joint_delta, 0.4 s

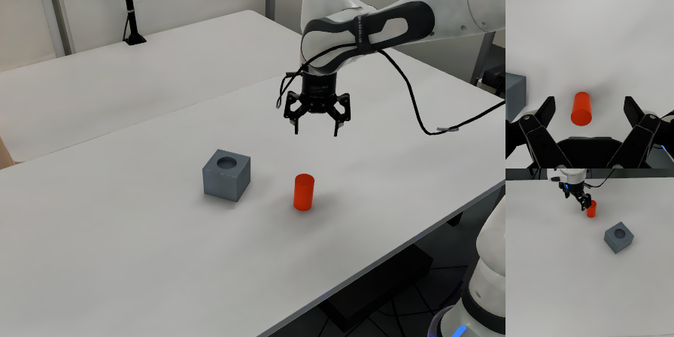R joints 8 -8 -1 -127 -1 117 51, 488 65 153, -5 0 -100, -68 -73 4, 90. Camera -215 726 802, 65 -44 -62, -56 -83 0

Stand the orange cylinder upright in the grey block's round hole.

R517452539410510561654500
